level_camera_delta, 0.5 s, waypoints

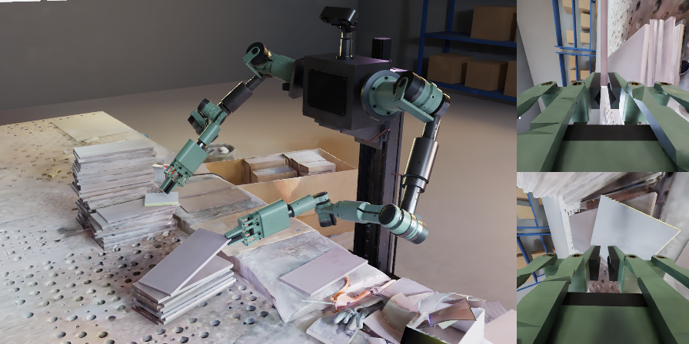R -336 751 1888, -60 68 -43, 57 73 38, 10. L -82 752 1488, -85 20 -48, 13 98 17, 9. Camera 908, 0 34 94, 100 0 0

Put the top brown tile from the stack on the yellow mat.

R486502498498500506495 L505493505499503501491
